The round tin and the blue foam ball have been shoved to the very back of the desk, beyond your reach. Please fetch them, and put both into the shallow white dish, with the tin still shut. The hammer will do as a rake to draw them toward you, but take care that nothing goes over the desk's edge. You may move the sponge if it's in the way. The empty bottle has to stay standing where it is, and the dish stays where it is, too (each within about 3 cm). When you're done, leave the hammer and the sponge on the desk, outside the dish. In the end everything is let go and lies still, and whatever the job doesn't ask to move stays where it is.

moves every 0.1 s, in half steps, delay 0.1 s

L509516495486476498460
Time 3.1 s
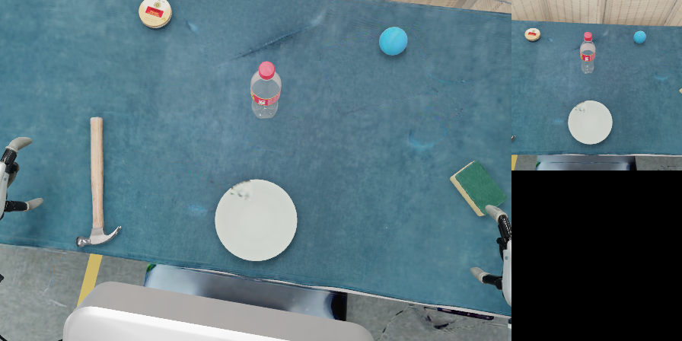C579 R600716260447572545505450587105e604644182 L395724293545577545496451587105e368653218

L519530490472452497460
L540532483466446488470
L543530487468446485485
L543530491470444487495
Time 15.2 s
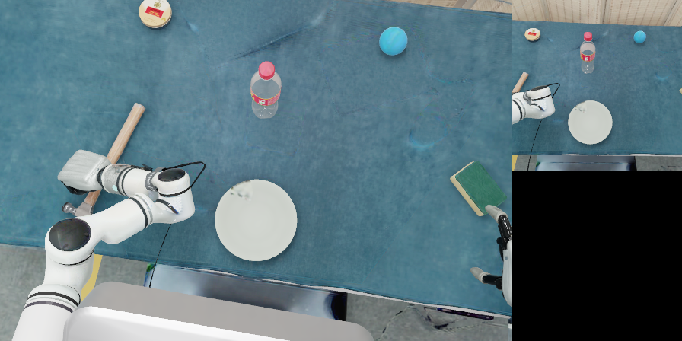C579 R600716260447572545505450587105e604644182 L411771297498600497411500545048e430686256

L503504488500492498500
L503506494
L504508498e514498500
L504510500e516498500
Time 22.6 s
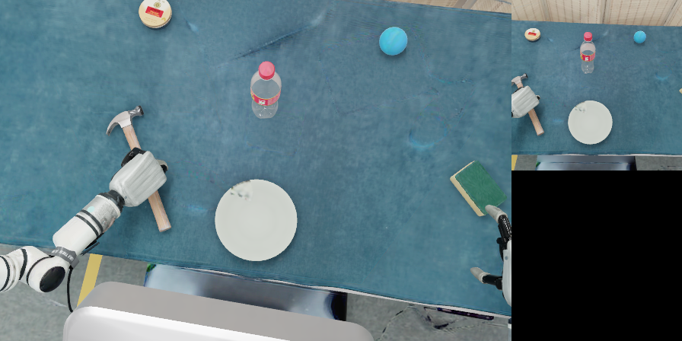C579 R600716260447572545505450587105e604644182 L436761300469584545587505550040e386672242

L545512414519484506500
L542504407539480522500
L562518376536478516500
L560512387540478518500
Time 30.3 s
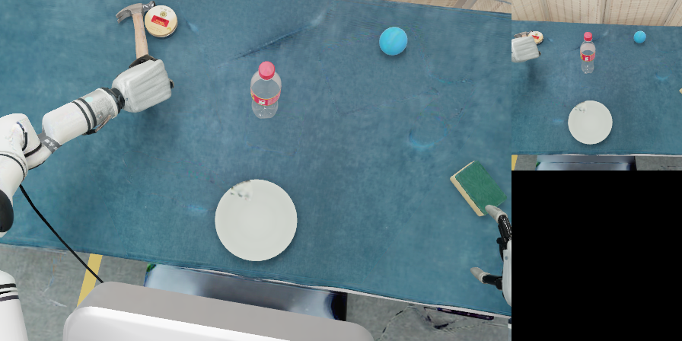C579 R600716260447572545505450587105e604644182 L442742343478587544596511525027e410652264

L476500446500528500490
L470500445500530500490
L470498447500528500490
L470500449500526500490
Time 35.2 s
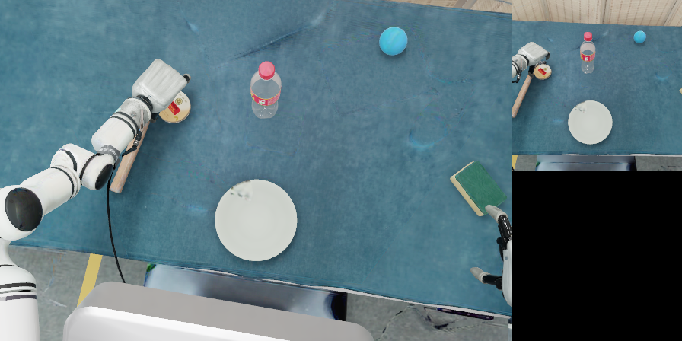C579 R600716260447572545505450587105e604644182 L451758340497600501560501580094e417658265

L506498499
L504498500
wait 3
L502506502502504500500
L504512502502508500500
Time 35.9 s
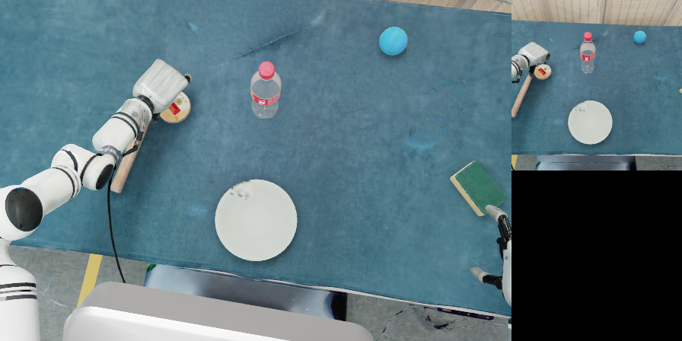C579 R600716260447572545505450587105e604644182 L452758340497600502561500579095e417658265

L500516498500506500500
L498516498500506502500
L500516498500508502500
L500516498500508500500
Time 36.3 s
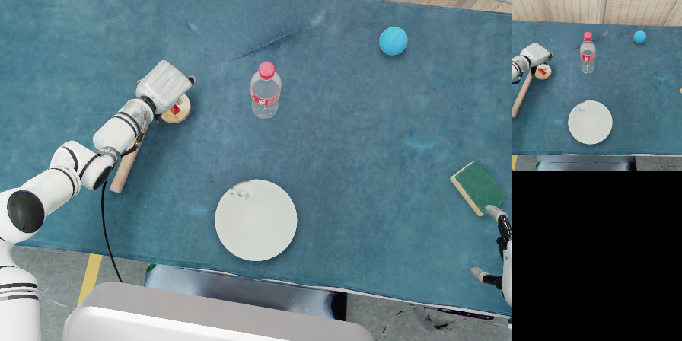C579 R600716260447572545505450587105e604644182 L454760340498600503566500575095e417662265

L498516498
L496518500
L498514498
L496516498
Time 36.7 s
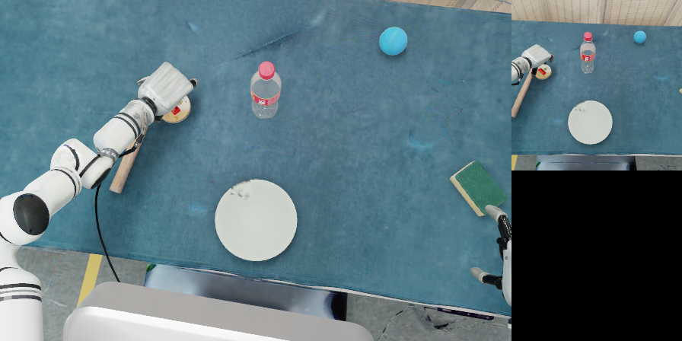C579 R600716260447572545505450587105e604644182 L454763340498600503567499574095e417665264

L496516498
L496516498
L496516496
L494518499
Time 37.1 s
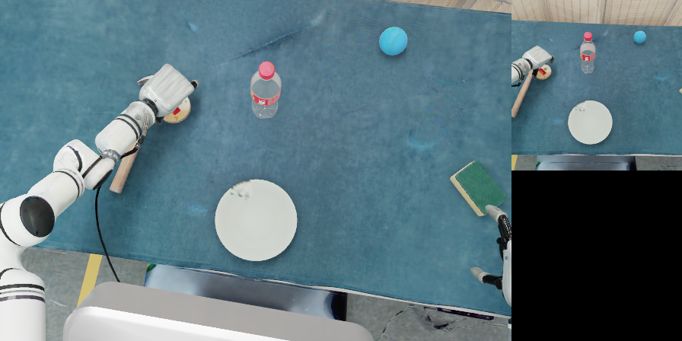C579 R600716260447572545505450587105e604644182 L454765340498600503567499574095e418668263

L496516496
L496516498
L496518498
L496516498
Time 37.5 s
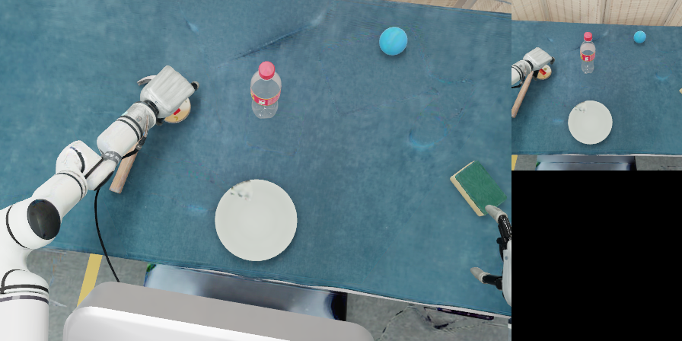C579 R600716260447572545505450587105e604644182 L454768340498600503567499574095e419670263

L496516496
L496516498
L496516496
L498510496
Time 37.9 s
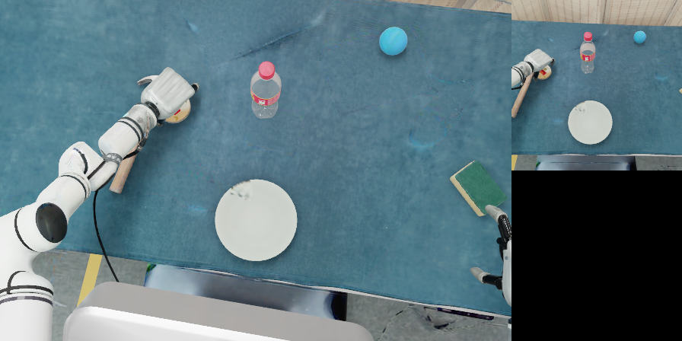C579 R600716260447572545505450587105e604644182 L454770340498600503567499574095e420673262

L496506496
L496504498
L496504498
L496504498
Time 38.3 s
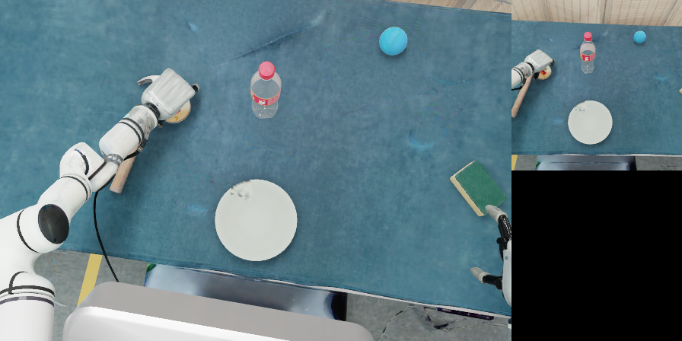C579 R600716260447572545505450587105e604644182 L454771340498600503567499574095e420674262

L496502498
hold
hold
hold
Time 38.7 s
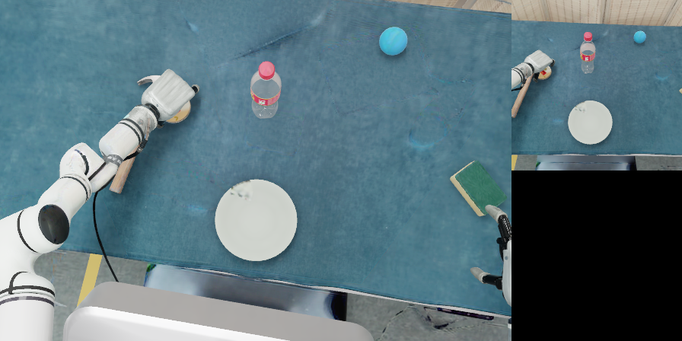C579 R600716260447572545505450587105e604644182 L453771339498600503567500574095e420674261

L498500500500500500460
L500500500500500500460
L500500500500500500460
L500500500500500500460
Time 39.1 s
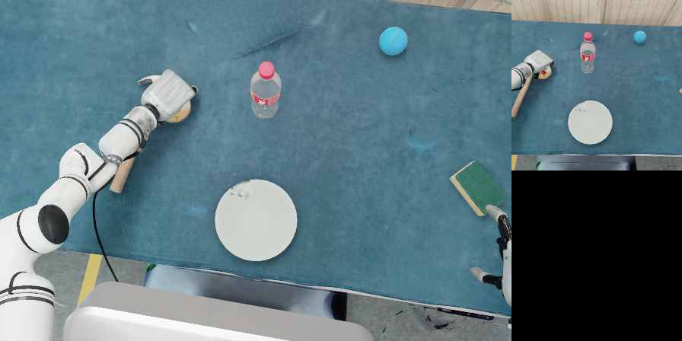C579 R600716260447572545505450587105e604644182 L453771339498600503567500574074e420674261

L500500500500500500460
L500500500500500500460
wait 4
L512468485500502500490
L524436467500506500490
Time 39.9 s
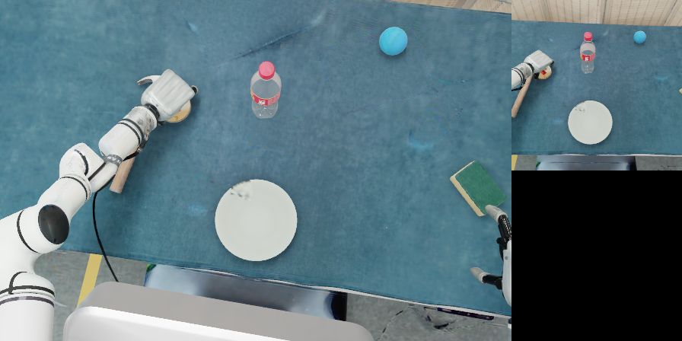C579 R600716260447572545505450587105e604644182 L453770338495600504569501573074e418671262

L546432444497512494490
L556444429500522496490
L568462410500530498490
L572470405500534498490
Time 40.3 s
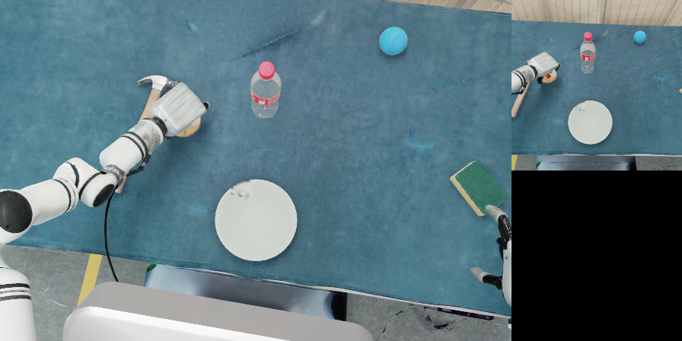C579 R600716260447572545505450587105e604644182 L462760326497600503577500564074e413659264

L573480399498534498490
L573484399500534498490
L575492399500532498490
L573498397500530500490
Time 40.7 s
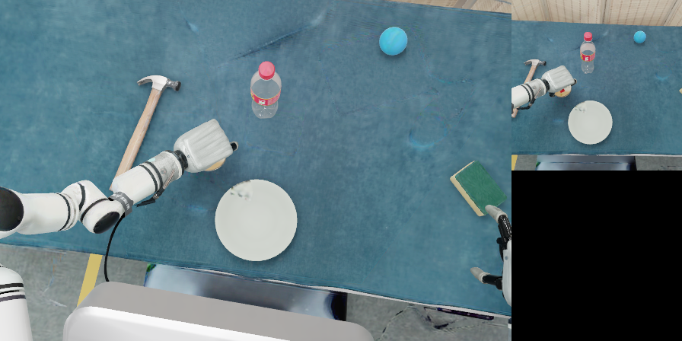C579 R600716260447572545505450587105e604644182 L478756303498600505591500541074e414654265

L574502393498528498490
L576506393496528498490
L568516406498522498490e549520507
L563524412498516498490
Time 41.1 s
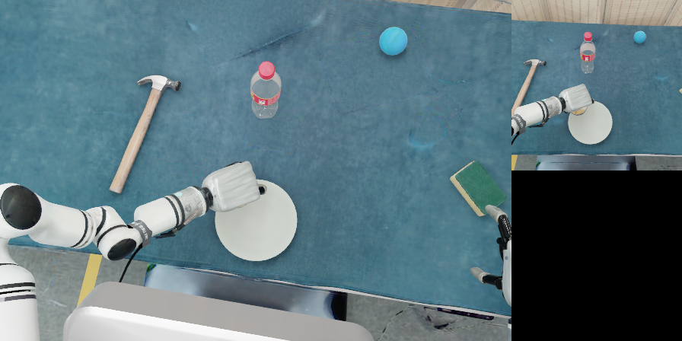C579 R600716260447572545505450587105e604644182 L491757286499600505597500525074e419656266

L546534430498510500490
L538540445498506498490
L523540469
L512536481
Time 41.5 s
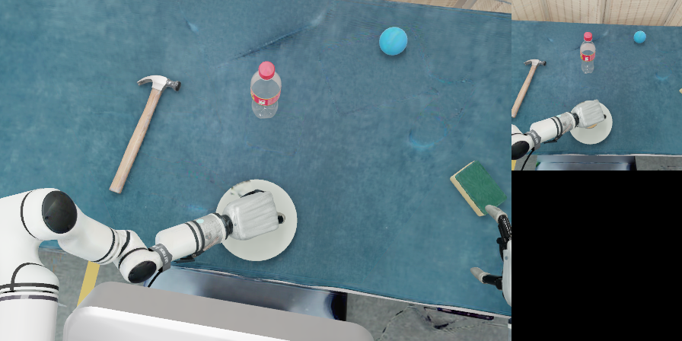C579 R600716260447572545505450587105e604644182 L499764273500600504598500519074e427663266

L503530492
L501526494
L502514498
L502506498
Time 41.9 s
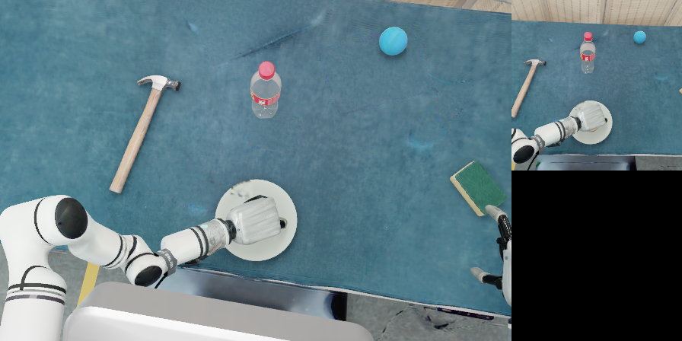C579 R600716260447572545505450587105e604644182 L500769272500600504598499519074e428669264

hold
hold
hold
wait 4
L500500500500500500522
